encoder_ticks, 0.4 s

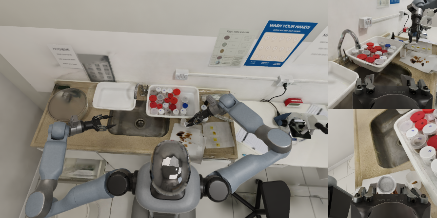R joints -132 -34 87 91 75 -32 -63, 416 -124 116, -22 69 -69, 85 -21 -48, 43. L joints 127 -22 -100 -103 -59 12 70, 365 347 204, 44 -79 -43, -87 -50 3, 61. Camera -110 22 1268, 48 2 -88, 6 -100 1
552,1661,3035,3084,2901,1682,1335,43,3497,1801,915,874,1377,2188,2849,61

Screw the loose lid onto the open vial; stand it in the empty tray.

452,1689,3018,3036,3175,1680,1321,24,3500,1994,1007,867,1262,2087,2792,60
